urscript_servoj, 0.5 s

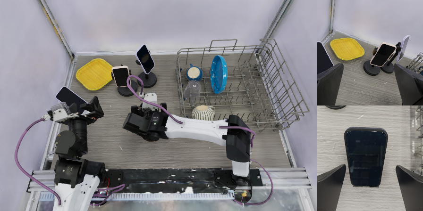R joints 73 110 93 -48 53 55, 233 72 167, 83 3 -56, 7 -100 5, 87. L joints -9 13 33 -13 -19 -17, 218 315 315, 98 16 12, 12 -93 34, 87. Camera -173 32 968, 50 1 -87, -1 -100 -1
servoj([1.2799, 1.9146, 1.6247, -0.8421, 0.9209, 0.9652]) # right
rq_move(0) # right
servoj([-0.1567, 0.2271, 0.5750, -0.2183, -0.3232, -0.3020]) # left
rq_move(0) # left

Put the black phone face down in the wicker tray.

servoj([1.2698, 1.9092, 1.6465, -0.8143, 0.9235, 0.9542]) # right
